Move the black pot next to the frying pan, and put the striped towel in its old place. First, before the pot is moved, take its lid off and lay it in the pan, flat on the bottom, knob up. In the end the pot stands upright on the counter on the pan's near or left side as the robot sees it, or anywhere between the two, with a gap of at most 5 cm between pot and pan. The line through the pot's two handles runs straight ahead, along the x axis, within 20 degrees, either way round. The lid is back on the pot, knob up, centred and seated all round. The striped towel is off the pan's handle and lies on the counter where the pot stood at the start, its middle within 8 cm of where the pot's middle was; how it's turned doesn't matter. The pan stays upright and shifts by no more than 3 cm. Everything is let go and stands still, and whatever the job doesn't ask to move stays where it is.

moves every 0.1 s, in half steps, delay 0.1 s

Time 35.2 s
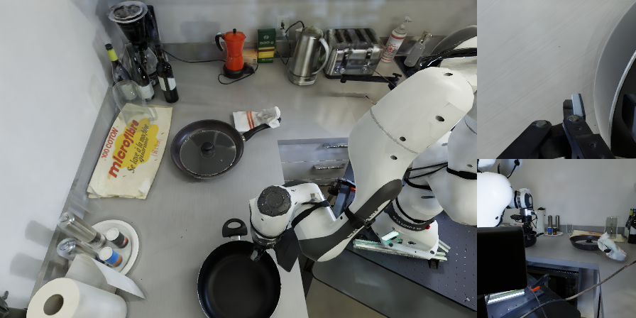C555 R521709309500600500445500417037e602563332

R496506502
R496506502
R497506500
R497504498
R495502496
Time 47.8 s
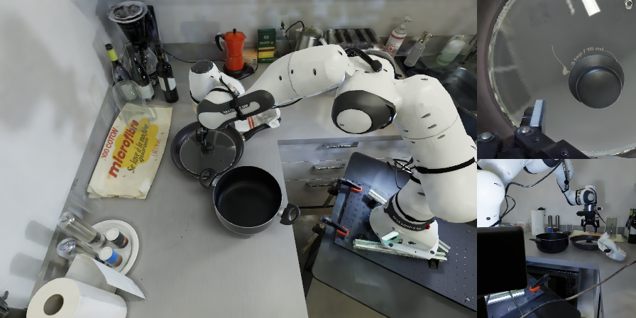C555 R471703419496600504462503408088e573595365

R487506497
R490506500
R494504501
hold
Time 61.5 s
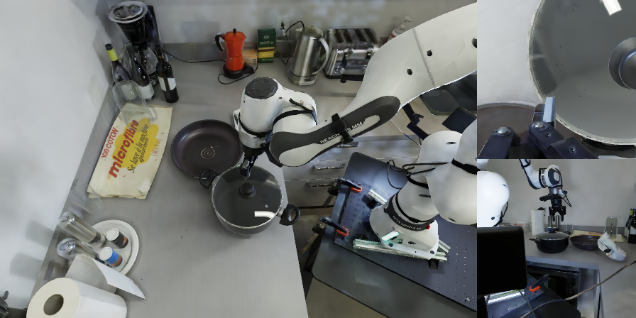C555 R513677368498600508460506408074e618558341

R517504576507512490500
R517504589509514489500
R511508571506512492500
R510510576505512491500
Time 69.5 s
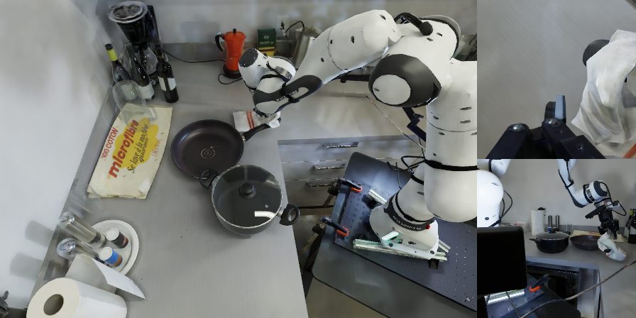C555 R538697453533591526434542438060e591576366

R496496502
R496496502
R497496500
hold
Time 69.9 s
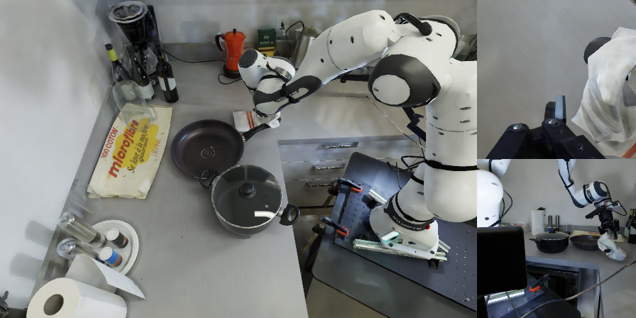C555 R538697454533590527435543437060e591577366

hold
hold
hold
R501500498500502500460
R501500498500502500460
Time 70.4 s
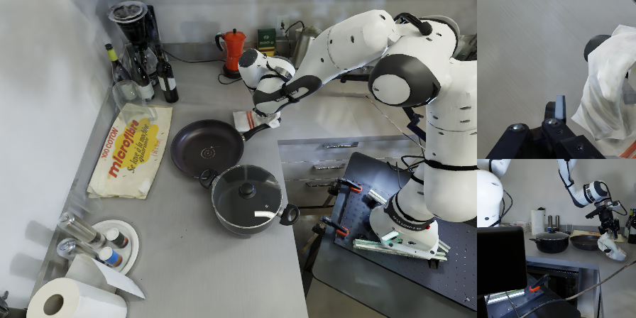C555 R537697454533591527434542437058e591577366

R501500498500502500460
R501500498500502500460
R501500498500502500464
R501500498500502500474
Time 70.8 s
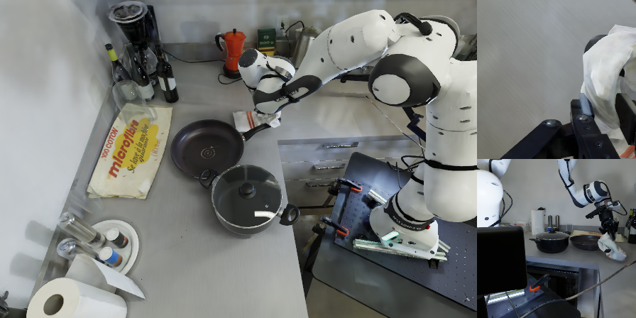C555 R537697454533591527434542438023e591577366

R501500498500502500480
R502500497500502500482
R502500497500502500482
R502500497500500500482
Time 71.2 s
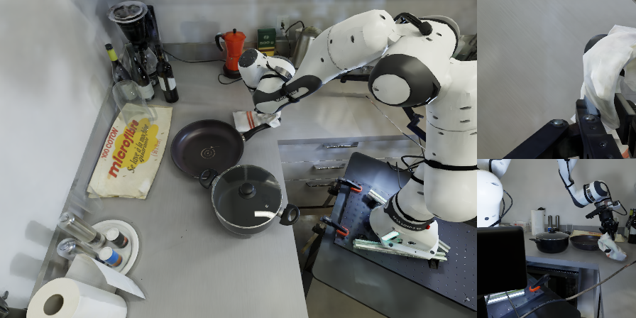C555 R537697454533591527434542438018e591577366

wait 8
R501470498
R501440498
R501392498
R498350499
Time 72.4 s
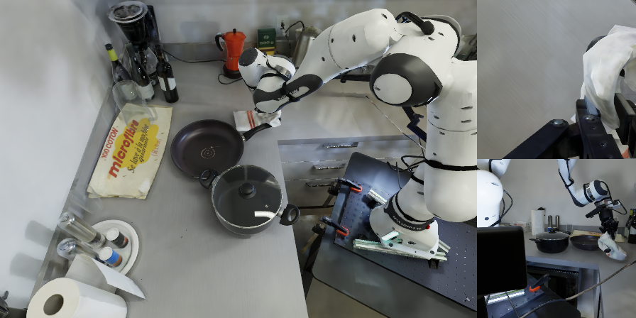C555 R538695454533590527434543439018e593575365

R496324495
R495316491500496500490
R491326465498498499490
R489340446498500499490
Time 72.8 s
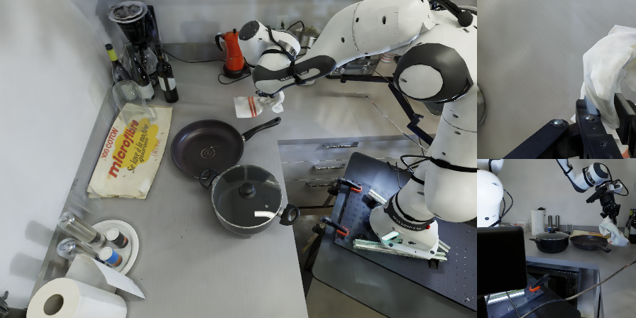C555 R538671453534590527432543440018e600569361

R484380425497502500490
R482414415497504500490
R483442411499506502490
R486466429499506502490
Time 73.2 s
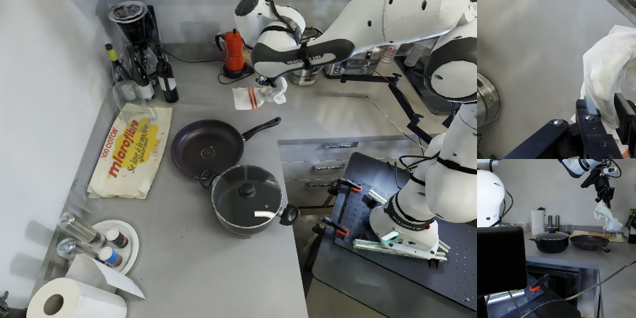C555 R536653443535590526432543441018e606564355

R487480425499506502490
R489490419499508502490
R489492406499510502490
R489494419499508502490
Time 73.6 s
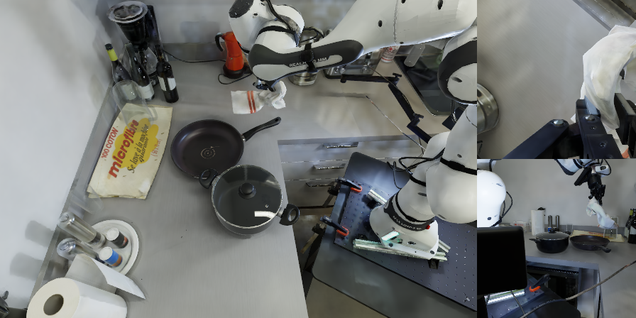C555 R534650432536590525430544443018e608562352

R490494414499508504490
R491494410499510504490
R490494401496510505490
R492494415496508505490
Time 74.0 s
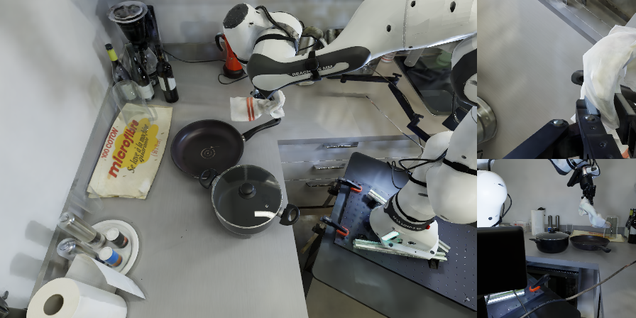C555 R533650421538589525428545447018e610561349

R490496411496508505490
R489498406494510505490
R488498395494512505490
R488498410494510505490
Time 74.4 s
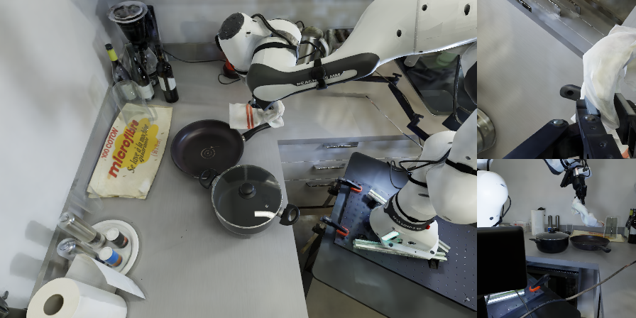C555 R531649409539589524427546450018e612560346

R489498409494510505490
R489498406494512505490
R489498396494512505490
R490498411494510505490
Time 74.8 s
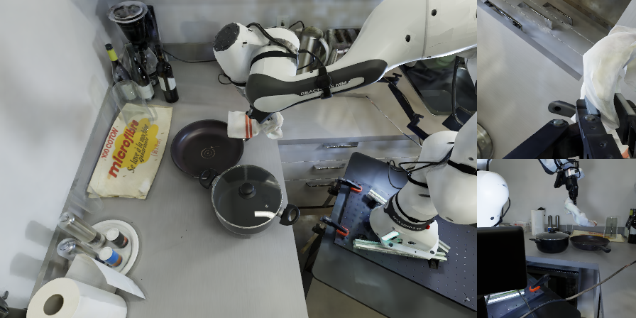C555 R530649397540589523424546453018e613559344

R489498409494510505490
R489498406494512505490
R488498397492512504490
R490496411493510502490
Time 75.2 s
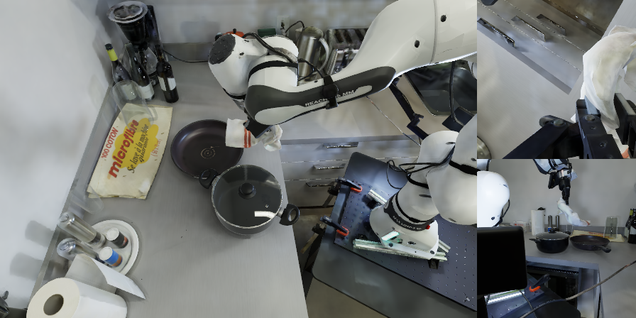C555 R528649385540589521422545456018e614559342

R489496409493510502490
R487496405492512504490
R485496395492512504490
R487494412492510504490
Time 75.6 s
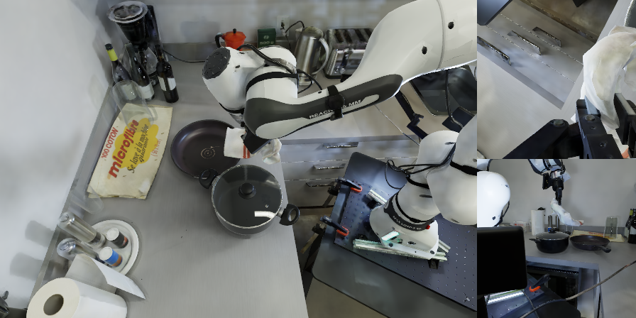C555 R527650372541589520421545459018e614559340

R485494411493510502490
R483492407493512502490
R481492397492514504490
R480492411492512504490
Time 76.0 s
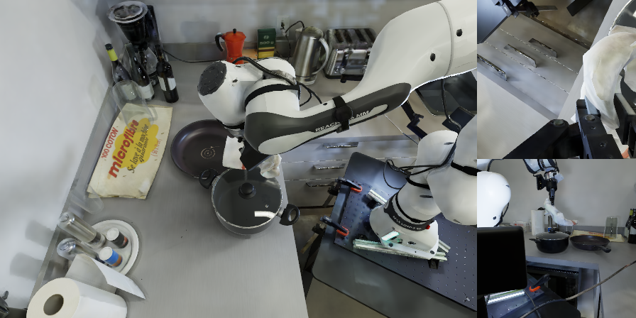C555 R526650360541589519419545462018e614559338

R479492409493512502490
R479494406492512501490
R476494396492512501490
R475496411492510501490
